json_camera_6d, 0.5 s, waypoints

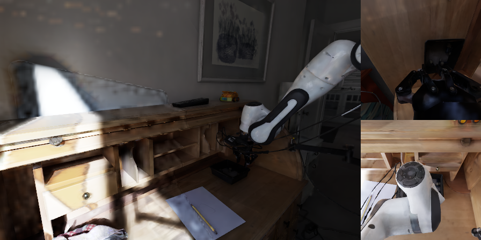R 330 231 938, 2 89 46, -59 -36 72, 39. Camera 539, 0 -98 -21
{"arm": {"position": [0.330, 0.231, 0.938], "rotation": [-0.808, 0.283, -0.517, -0.589, -0.357, 0.725], "gripper": 0.039}}

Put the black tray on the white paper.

{"arm": {"position": [0.337, 0.311, 0.967], "rotation": [-0.809, 0.281, -0.517, -0.588, -0.356, 0.726], "gripper": 0.040}}
